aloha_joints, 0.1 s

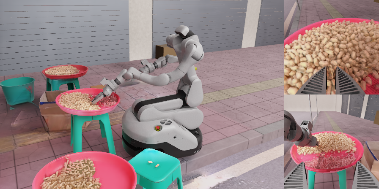R joints -143 3 8 -167 4 -24 8, 359 -247 622, 93 3 -35, 4 -100 1, 119. L joints 38 -11 40 -71 -42 41 49, 700 -121 492, 78 -9 -62, -11 -99 1, 21. Camera 956 1752 1231, -32 -88 -34, -94 34 0
[0.660, -0.201, 0.695, -1.234, -0.725, 0.715, 0.863, 0.18, -2.500, 0.060, 0.140, -2.907, 0.065, -0.419, 0.133, 0.99]

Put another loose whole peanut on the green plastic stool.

[0.651, -0.207, 0.697, -1.206, -0.718, 0.697, 0.855, 0.18, -2.500, 0.060, 0.140, -2.907, 0.065, -0.419, 0.133, 0.99]
